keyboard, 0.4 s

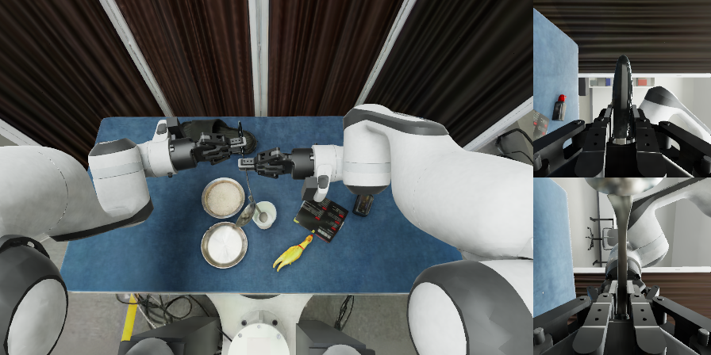R -48 627 282, -100 0 -2, 0 -100 1, 10. L -70 626 334, 98 0 19, 1 -100 -1, 19. Camera 893, 0 93 37, 100 0 0

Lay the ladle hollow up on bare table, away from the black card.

R> r1 w1 z40 L> x19
